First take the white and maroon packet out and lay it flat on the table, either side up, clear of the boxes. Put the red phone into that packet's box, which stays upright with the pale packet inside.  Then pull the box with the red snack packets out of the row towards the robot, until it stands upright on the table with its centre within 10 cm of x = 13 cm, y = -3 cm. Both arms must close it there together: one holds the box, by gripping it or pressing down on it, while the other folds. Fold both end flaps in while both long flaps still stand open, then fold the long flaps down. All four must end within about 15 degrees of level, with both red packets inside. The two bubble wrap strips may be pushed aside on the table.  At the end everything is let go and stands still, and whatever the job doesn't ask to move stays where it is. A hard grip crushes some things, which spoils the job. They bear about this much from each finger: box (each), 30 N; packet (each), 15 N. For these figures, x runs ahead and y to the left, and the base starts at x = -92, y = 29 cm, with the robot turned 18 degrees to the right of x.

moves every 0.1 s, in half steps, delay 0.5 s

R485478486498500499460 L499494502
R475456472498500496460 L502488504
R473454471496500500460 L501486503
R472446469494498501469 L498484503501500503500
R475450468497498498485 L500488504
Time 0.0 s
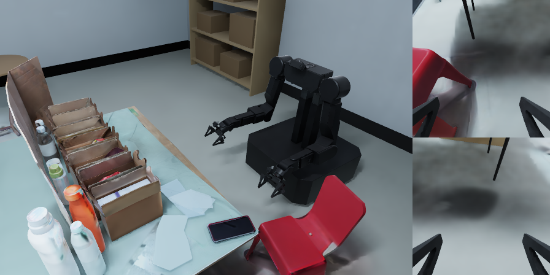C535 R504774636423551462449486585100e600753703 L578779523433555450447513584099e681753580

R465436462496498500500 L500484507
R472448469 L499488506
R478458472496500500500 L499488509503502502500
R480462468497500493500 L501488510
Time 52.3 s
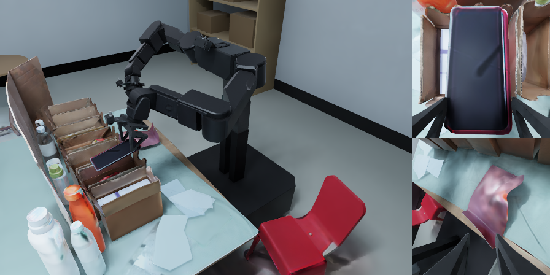C535 R407678584515575436422549540032e429603676 L427655459468592476441500581079e507609442

L441498544505496494490
L443508545505498494490e440482556
L445520539505496494490e445488556
L458518521501496496490
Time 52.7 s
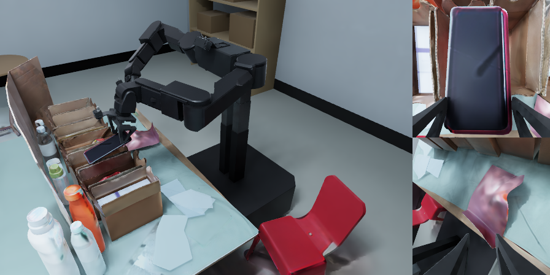C535 R407678584515575436422549540032e428603675 L415655471473594480442500581079e492604451

L476540505
L496568495
L505568496503498495490
L507570497503498495490e497540500
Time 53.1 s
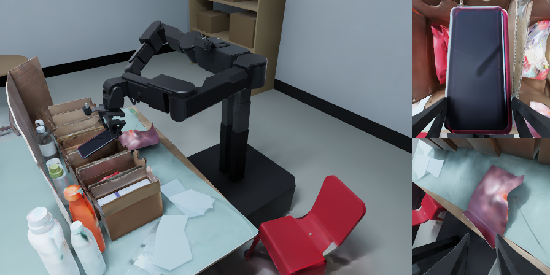C535 R407678584515575436422549540032e428603676 L404656481478596485441499581078e481603460

L497562493
L502552497
L506564502
L503564502
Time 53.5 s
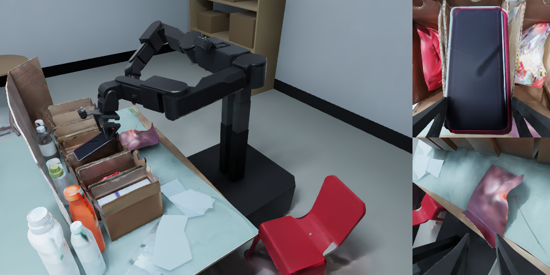C535 R407678584515575436422549540032e429603676 L400664484479597484440500580078e475606466

L500564500
L502562501
L500558503
L499552502
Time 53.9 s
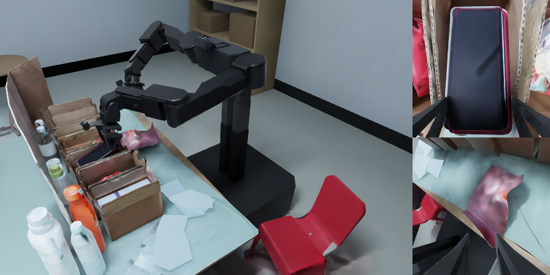C535 R407678584515575436422549540032e429603676 L400674483480597485439500580078e475613466

L499532502501500498514
L500514500501498498507
L502508501503498500506
L502506501
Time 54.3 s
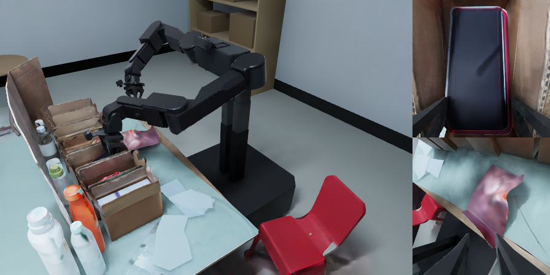C535 R407678584515575436422549540032e429603676 L400685483480597485440500580078e475620467

L503506502
L503508502
L506480502
L508452503
